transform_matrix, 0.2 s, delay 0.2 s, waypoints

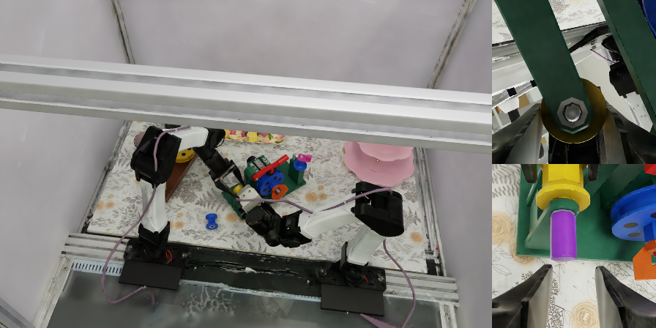R 146 9 115, 80 48 -35, 59 -72 37, 31. L 210 71 110, -28 -65 -70, 60 -69 41, 39. Camera -585 -59 1262, 62 8 -78, 13 -99 0
right matrix: 0.078 0.589 0.805 0.146 0.507 -0.718 0.476 0.009 0.858 0.370 -0.355 0.115; gripper: 0.031
left matrix: 0.752 0.596 -0.280 0.210 0.306 -0.693 -0.653 0.071 -0.584 0.405 -0.704 0.110; gripper: 0.039

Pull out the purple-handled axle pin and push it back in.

right matrix: 0.071 0.619 0.782 0.157 0.484 -0.707 0.516 0.031 0.872 0.342 -0.350 0.113; gripper: 0.032
left matrix: 0.751 0.602 -0.272 0.209 0.310 -0.685 -0.659 0.071 -0.583 0.410 -0.701 0.110; gripper: 0.000
